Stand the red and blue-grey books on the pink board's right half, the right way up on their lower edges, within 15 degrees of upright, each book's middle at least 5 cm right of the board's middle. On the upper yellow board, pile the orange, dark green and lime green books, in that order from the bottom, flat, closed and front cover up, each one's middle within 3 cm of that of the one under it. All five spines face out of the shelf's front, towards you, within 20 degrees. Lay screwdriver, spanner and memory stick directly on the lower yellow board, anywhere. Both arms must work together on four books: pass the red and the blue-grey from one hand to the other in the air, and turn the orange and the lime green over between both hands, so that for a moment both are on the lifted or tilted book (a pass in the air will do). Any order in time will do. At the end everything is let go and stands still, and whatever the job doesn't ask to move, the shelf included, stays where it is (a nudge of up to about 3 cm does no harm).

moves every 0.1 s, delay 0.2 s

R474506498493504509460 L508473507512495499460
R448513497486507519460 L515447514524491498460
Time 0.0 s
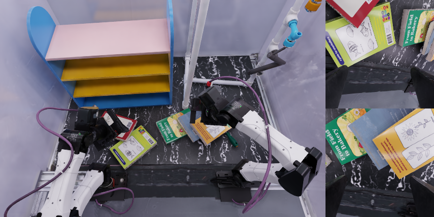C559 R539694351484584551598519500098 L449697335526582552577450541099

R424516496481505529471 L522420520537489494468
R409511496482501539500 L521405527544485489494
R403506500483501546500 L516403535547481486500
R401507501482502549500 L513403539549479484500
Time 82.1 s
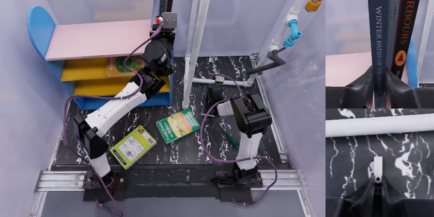C559 R566735416516547587598501481012 L495615406495476597599511508016

R500504497
R500504498
R499488497 L498500500
R499473497 L497500500
R490460484499500500490 L497500500500499500514
R481447473502500500490 L497500501500499500509
R469440461509499500490 L497500501500499500508
R463434456517500500490 L495502501
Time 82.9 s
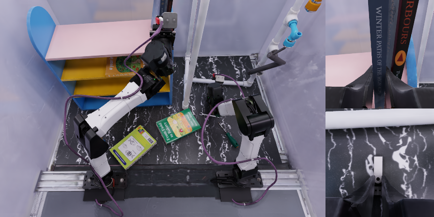C559 R566735411516553583598497482012 L495615406495476597599511508021

R462433454525500500490 L495504488498497502500
R463434455530500500490 L495505476498497502500
R460434459533501502490 L495505463498497502500
R457429465536502505490 L495505454498497503500
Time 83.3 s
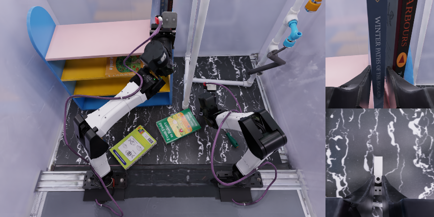C559 R551727389511550586599489493012 L496614405496474596599509506024

R447425476535503509490 L492503465498496503500
R441425482531504512490 L487505481498494503500
R435427495526506514490 L479507497497491504500
R429429506521506515490 L478510502496490504500
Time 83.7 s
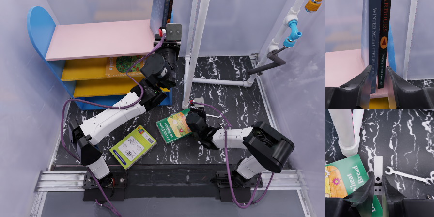C559 R537719375504533594599485501012 L501613393502473596600507500024

R423430519519505516490 L477509502496490505500
R423433524517502516490 L477509502496490504500
R432438527516501515490 L480507501496492504500
R439441527515499514490 L484503501497494502500
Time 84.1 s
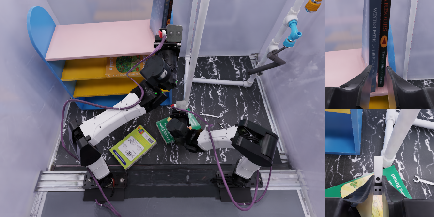C559 R512709375501519598599486502012 L500614392500473596600509502024

R452443523514499514490 L489501501498496501500
R461445519513499514490 L495502501
R473449513511500515490 L501503501
R481453509510500515490 L503504501
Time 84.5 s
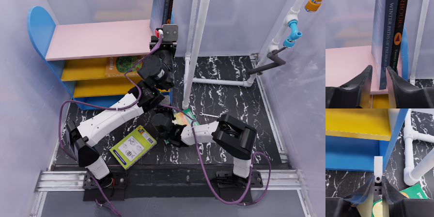C559 R498704381499514599599486503012 L495614392495475597599509508024

R486456506509501515490 L504502501
R488458506509501515490 L503501501
R488459505508501515490 L503501501
R488459506508501515490 L503500501
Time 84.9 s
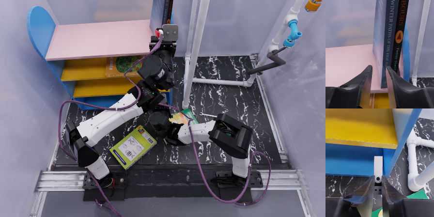C559 R496703382498512599599486504012 L495615392495476597599511508024

R490462505507501514490 L503500501
R494470503506501511490 L503500501
R498480501504501508490 L503500501
R500487500503500505490 L503500501
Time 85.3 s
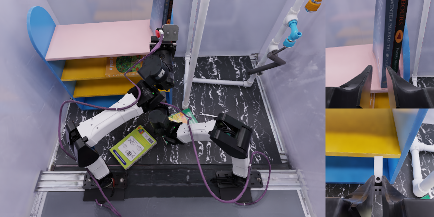C559 R493696383498507600600494503012 L495615392495476597599511508024

R501490500502500503490 L503500501
R501492500 L502500501
R501495500 L502500501
R501498500 L502500501
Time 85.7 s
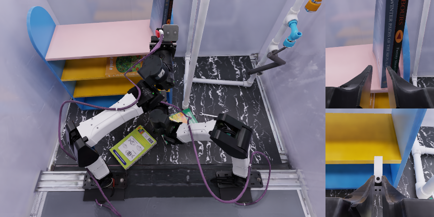C559 R493694384498504600600498502012 L495615392495476597599511508024

L502500501
R500502500 L502500501
R500503500 L502500501
R500502500
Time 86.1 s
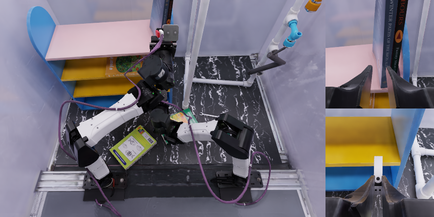C559 R493692384498504600600499502012 L495615393495476597599511508024

R500502500
R500502500 L500498499
R500502500 L499498499
R500502500 L499498499
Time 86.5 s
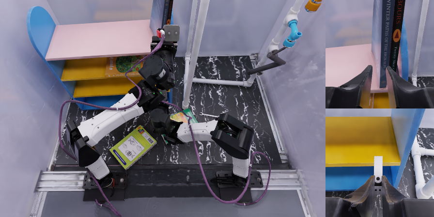C559 R493692384498504600600499502012 L496615393496476597599511507024

R500502500 L499498499
R500502500 L499498499
R500502500
R499503515
R499503530
R497503529
R497507537
R496516536498499497490
R494518533497498496490
R495518532498498496490
